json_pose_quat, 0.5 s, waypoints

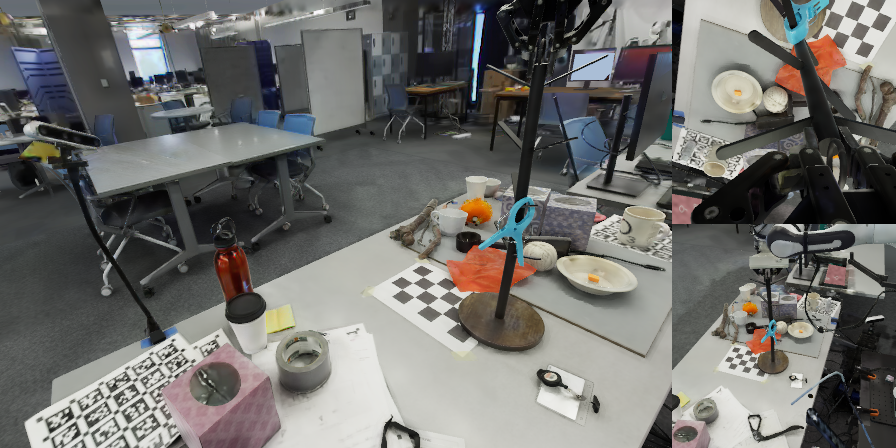R 669 -127 511, 9 -29 -95, 95 30 0, 20. Camera 445 470 541, 71 -56 -44, -64 -76 -7
{"arm": {"position": [0.669, -0.127, 0.511], "rotation": [0.126, 0.586, 0.795, -0.091], "gripper": 0.020}}

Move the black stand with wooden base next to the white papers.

{"arm": {"position": [0.665, -0.121, 0.549], "rotation": [0.126, 0.560, 0.814, -0.089], "gripper": 0.000}}
